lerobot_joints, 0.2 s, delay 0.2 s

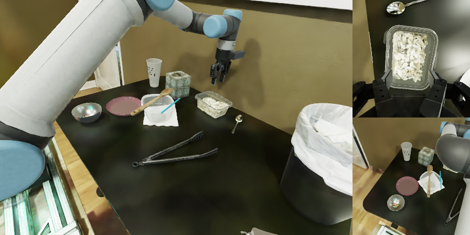R joints -351 -142 -55 -74 90 96, 820 -2 179, 0 0 -100, -100 -6 0, 60. Camera 117 -469 501, 56 60 -57, 76 -65 7
{"j1.pos": -350.8, "j2.pos": -141.7, "j3.pos": -54.9, "j4.pos": -73.6, "j5.pos": 90.2, "j6.pos": 95.8, "grip.pos": 70}

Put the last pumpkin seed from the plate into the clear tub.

{"j1.pos": -350.8, "j2.pos": -141.5, "j3.pos": -54.9, "j4.pos": -73.7, "j5.pos": 90.2, "j6.pos": 95.8, "grip.pos": 70}
